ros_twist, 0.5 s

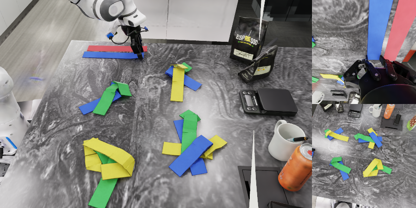R 552 285 18, 25 -4 -97, 18 98 1, 49. Camera 472 -766 711, 11 71 -70, 99 -14 1

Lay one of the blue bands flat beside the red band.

twist: {linear: {x: 0.001, y: -0.001, z: 0.001}, angular: {x: -0.01, y: -0.01, z: 0.00}}
gripper: {position: 0.067}
